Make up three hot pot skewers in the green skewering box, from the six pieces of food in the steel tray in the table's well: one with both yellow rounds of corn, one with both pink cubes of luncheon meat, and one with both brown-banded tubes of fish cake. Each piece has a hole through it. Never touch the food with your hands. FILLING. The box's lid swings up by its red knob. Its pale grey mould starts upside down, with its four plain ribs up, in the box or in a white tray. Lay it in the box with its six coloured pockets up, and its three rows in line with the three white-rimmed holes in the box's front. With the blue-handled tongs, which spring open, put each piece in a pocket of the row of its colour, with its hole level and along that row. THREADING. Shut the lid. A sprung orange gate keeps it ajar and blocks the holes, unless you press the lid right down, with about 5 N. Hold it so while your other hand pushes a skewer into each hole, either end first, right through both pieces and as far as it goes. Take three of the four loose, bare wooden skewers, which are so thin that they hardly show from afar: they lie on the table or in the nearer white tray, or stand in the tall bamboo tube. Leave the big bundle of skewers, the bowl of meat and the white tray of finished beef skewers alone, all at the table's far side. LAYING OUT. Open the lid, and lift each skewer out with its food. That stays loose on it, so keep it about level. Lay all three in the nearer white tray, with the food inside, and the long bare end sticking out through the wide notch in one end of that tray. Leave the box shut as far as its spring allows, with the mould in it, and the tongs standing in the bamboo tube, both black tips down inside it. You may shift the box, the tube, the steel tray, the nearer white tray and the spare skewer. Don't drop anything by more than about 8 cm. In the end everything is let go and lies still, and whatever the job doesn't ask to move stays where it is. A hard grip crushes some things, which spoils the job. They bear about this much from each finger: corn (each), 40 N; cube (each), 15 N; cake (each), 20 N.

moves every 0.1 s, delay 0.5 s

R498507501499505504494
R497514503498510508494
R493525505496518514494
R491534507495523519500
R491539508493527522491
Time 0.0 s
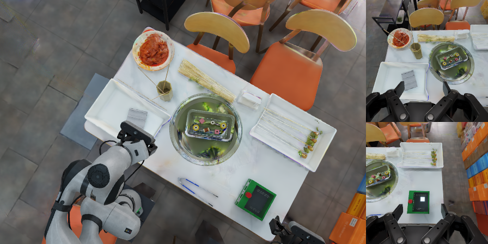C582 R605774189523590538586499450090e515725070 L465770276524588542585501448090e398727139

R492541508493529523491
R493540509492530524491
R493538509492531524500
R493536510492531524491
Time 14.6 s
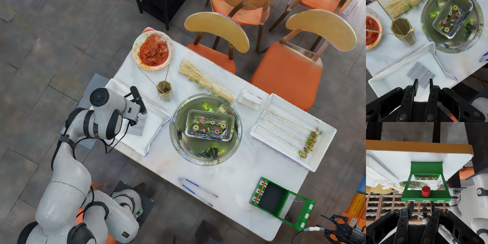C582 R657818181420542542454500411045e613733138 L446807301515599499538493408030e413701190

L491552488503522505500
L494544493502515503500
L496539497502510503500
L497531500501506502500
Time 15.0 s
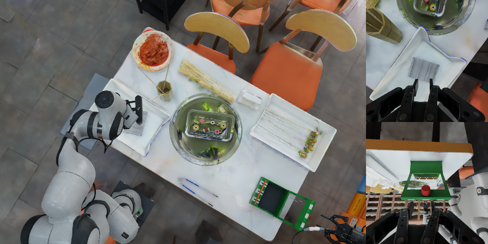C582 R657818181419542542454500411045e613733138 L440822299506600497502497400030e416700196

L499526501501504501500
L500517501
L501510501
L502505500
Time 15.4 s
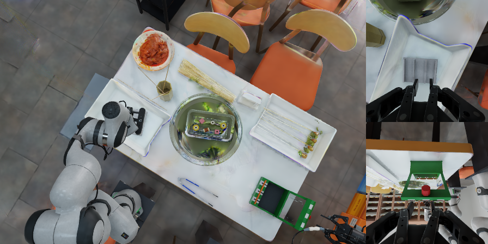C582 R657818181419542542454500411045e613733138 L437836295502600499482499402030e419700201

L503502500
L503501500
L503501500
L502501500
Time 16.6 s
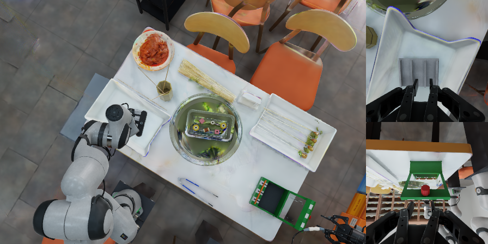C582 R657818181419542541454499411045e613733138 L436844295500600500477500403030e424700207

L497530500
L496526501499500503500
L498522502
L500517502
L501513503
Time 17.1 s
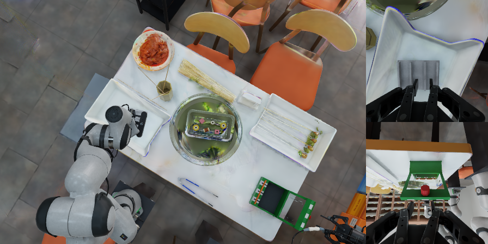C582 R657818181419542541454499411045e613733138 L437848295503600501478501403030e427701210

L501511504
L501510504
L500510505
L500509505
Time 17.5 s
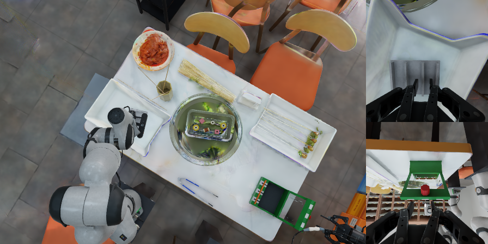C582 R657817181419542541454499411045e613733138 L436857294501600500478500402030e435703217

L499506505
L500504505
L500502505
L501501504
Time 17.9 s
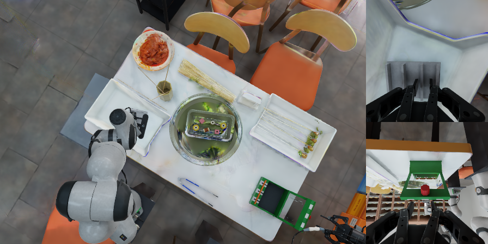C582 R657817181419542541454499411045e613733138 L437859294501600500478500402030e438704220

L501500504
L501500504
L500500503
hold
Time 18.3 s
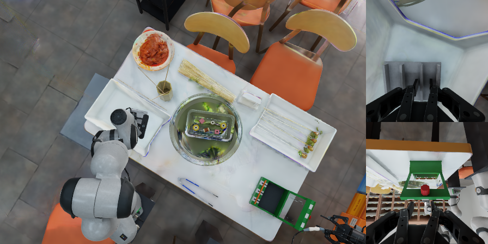C582 R657817181419542541454499411045e613733138 L436861294500600500478500402030e440705222

hold
hold
hold
hold
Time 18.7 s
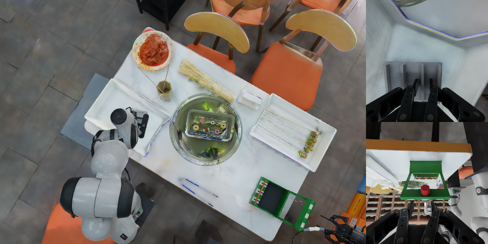C582 R657818181419542541454499411045e613733138 L436861295500600500478501402030e440705222

L501500499499500500473
L501500499499500500473
L501499499499500500474
L500500500500500500490
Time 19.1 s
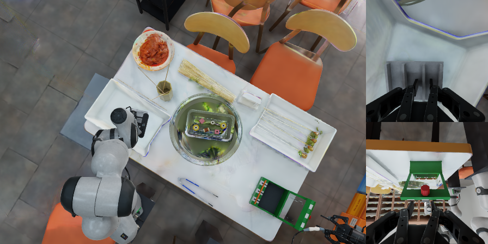C582 R657818181419542541454500411045e613733138 L436861295500600500478500402030e440705222

hold
hold
hold
hold
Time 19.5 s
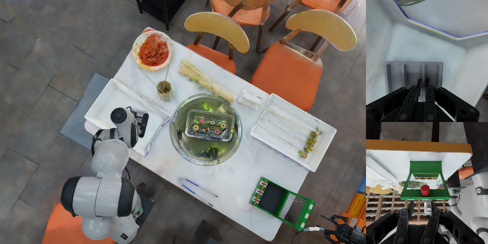C582 R657818181419542541454500411045e613733138 L436861295500600500478500402011e440705222

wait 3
L500492499
L500485499
L500475499
L503466499
L507453499501498497500
L509443498501498496500
L509443497501498495500
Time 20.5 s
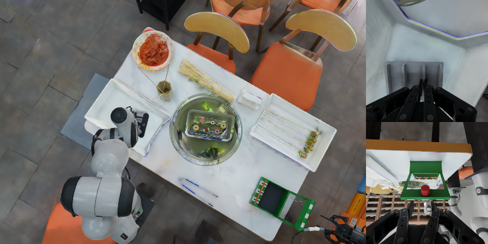C582 R657818181419542541454500411045e613733138 L436861295500600499477499403007e440705222

L509447497502498495500
L506462497502498496500
L504476497502498497500
L503487497
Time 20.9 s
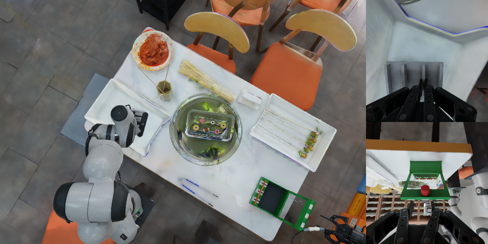C582 R657818181419542541454500411045e613733138 L434855296496600498476497403007e435703217

L503493496
L503495496
L503495496
L503495496
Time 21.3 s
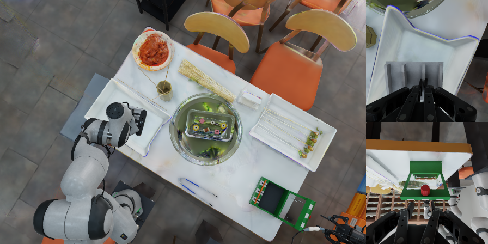C582 R657818181419542541454500411045e613733138 L436843296499600499476499403007e424700207

L504495497
L504495497
L503497498
L501499499
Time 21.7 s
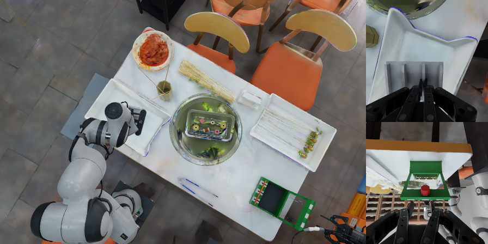C582 R657818181419542541454500411045e613733138 L435841296499600499477499403007e422700205

hold
L499501501
L498501502
L498501502
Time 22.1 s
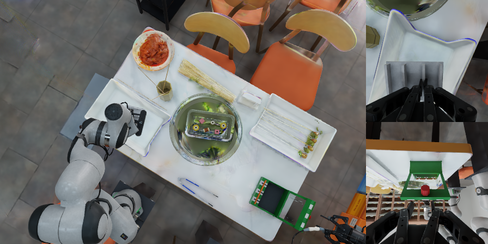C582 R657818181419542541454500411045e613733138 L436840295500600500478500403007e421700204

L498501502
L498501502
L498501502
L498501502
L498501502
L498501502
L498501502
L498501502
L499501502
L499501502
L508498498497500499500
L517495494495500497500
R495493505503500500505 L537488486490499492500
R490486509506499499505 L555482480487499487500
R478473518512498499514 L570476474485501483500
R468460526517496498510 L577471471484501480500
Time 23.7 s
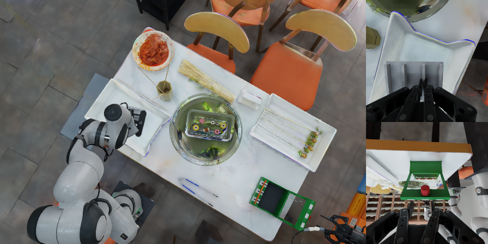C582 R657818181419542541454500411045e613733138 L436840295501600500478500402007e420700203

R456451534522495497526 L580468469484501477500
R448447538525494497518 L580467468484501475500
R442450541527494497516 L579466468485501473500
R439455542529493497500 L578466468486501472500
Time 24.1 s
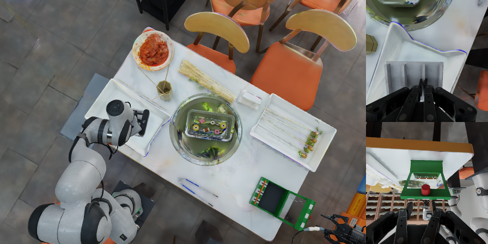C582 R656817182419541542455503411050e612732138 L444838291506599490480491402007e421700203

R437464543530493496500 L576467468487501471500
R437471544531494496500 L575468469488500471500
R437477545532494495500 L575468469489500470500
R437480546532494495500 L574469470490499469500
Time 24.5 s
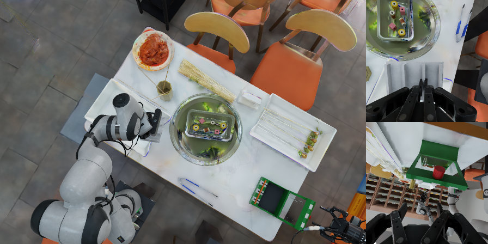C582 R646805192418535545461524411075e605724138 L467830282524593473478478405007e422700204

R437482546532493495500 L574470471491498469500
R438482546532493495500 L573472471492497469500
R439486547533493495500 L572474471493496468500
R440490547533494495500 L571474470494495468500
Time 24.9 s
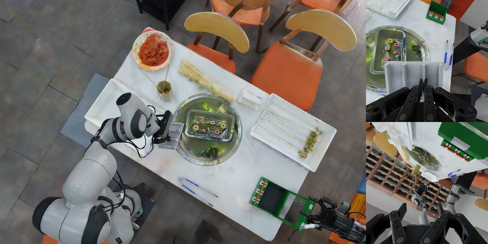C582 R628794205415523547470552420076e595716138 L489821272548579461471472409007e423700205

R442502546533494495500 L568476471495494468500
R443513545532494495500 L565476472496493469500
R447521542529494496500 L556480476498492473500
R452527541526494498500 L549483479499492477500
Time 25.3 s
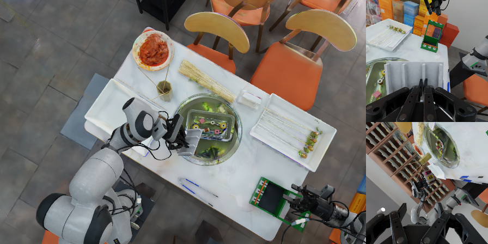C582 R606789222411510545480580443076e589712141 L515810262572553454463473411007e426700207

R459523536520496499500 L539486484500492481500
R464518531515497500500 L533487487500493483500
R471509525510499501500 L525489490500493486500
R475501520506500501500 L520491492500493488500
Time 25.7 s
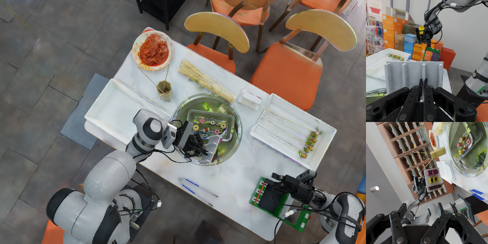C582 R587791235408502540490595471076e587713146 L535802254586526456460480410007e433701209

R480497516504501501500 L512495495500495492500
R483495513 L506498497500496495500
R490495509 L501499500500496497500
R495494507 L500498501500496497500
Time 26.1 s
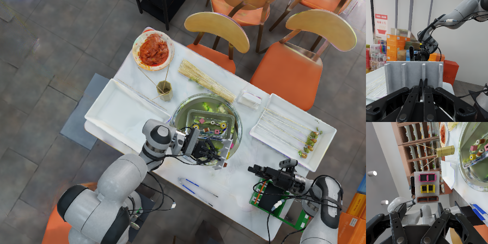C582 R574798243406498535492599486076e588716152 L546798249591512460462485409007e438701209

R500494505 L500498501501496497500
R501493504 L500498501501496497500
R502494504 L500499499500497498500
R502493504 L499499498
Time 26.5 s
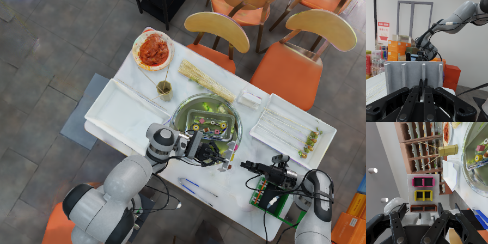C582 R567799246406496534492599489076e587717154 L550797248592506462463487408007e441702210

R501494503 L499499498
R501495502 L500498499
R500497501 L500497500
L500497500
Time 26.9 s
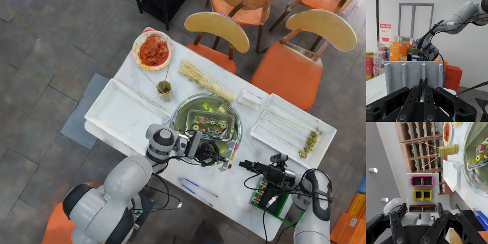C582 R566799247406496534492599490076e587717155 L550797248593505464465488407007e441702210

L499497500
L499497500
L499497500
L499498500
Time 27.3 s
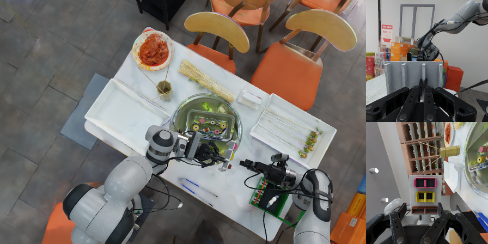C582 R566798248407495535492599491076e586716154 L550797248593505465465488407007e442702210

hold
hold
hold
hold
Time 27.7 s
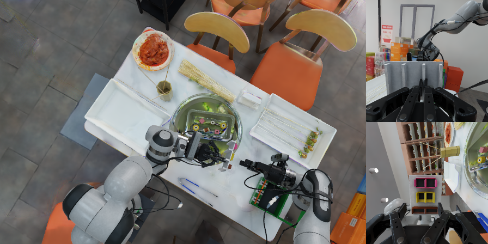C582 R566798248407495535492599491076e586716154 L550797248593504465465488407007e441702210

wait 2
R494501503
R487501506
R480502509
R476502509
R478502508
R480501506
R484500504
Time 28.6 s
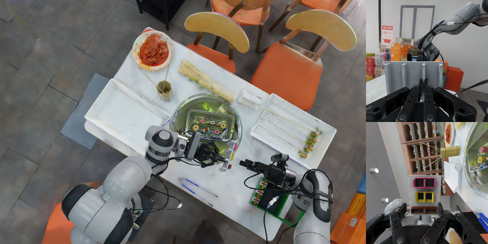C582 R566798248407495536491599491076e586716154 L550797248594504465466488407007e441701209

R487500503
R489500502
R489500502
R489500503
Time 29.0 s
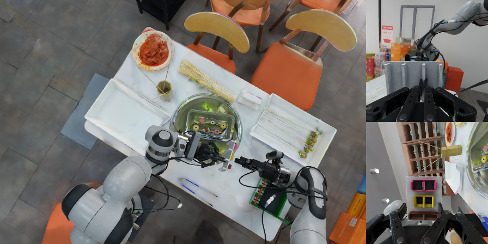C582 R560798251407494536490599491076e585716155 L550797248594504465466488407007e441701209

R488500503
R490500502
R492500501
R495500500
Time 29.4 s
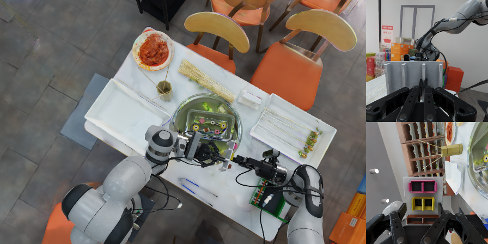C582 R557798252407494536490599490076e584716155 L550797248594504465466488407007e441701209

R496499500
R497499500
R498500499
hold
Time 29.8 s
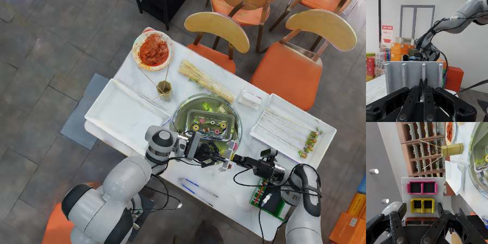C582 R555798253407494536490599490076e583715156 L550797248594504465466488407007e441701209

hold
R502501500
hold
hold
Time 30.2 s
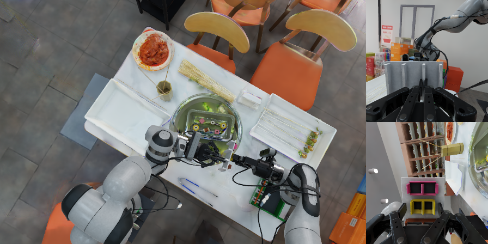C582 R553798253407495535491599491076e582715156 L550797248593504465465488407007e441701209

hold
hold
R500500500499499501479
R500500500499499501479
